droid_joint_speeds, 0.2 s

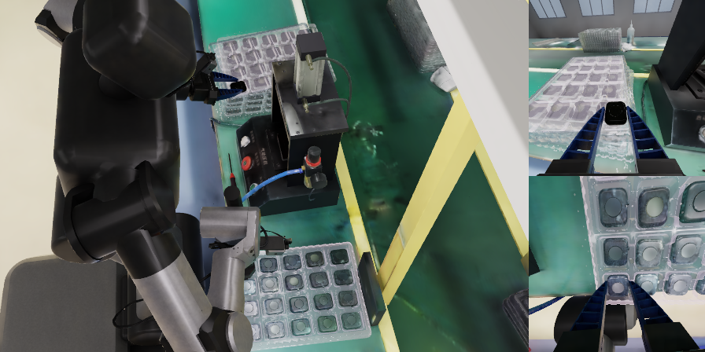R joints -27 -41 68 -121 -26 82 -10, 182 -103 18, 10 7 -99, -3 -100 -8, 39. L joints 41 52 -21 -103 -105 38 -60, 233 423 101, 93 13 -35, 14 -99 0, 40. Camera 141 -665 1313, 9 53 -84, 99 -16 0

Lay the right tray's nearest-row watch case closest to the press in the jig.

[0.00, 0.01, 0.00, 0.01, 0.01, -0.01, -0.01, 1.00, 0.01, 0.00, 0.00, -0.01, 0.00, 0.00, 0.01, 0.45]
